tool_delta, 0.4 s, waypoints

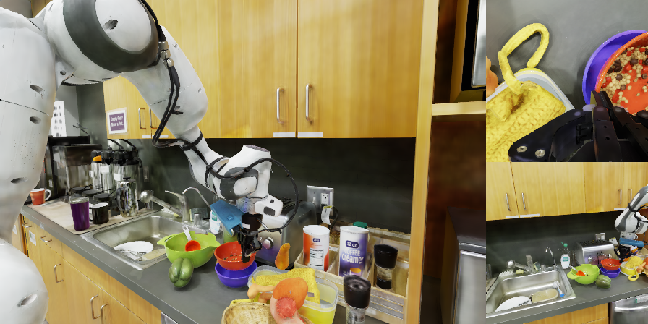R 0 373 720, -10 98 17, -44 -20 88, 2. Camera 482, 0 11 99, 100 2 0

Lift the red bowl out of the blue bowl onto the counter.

R510560436532482464498
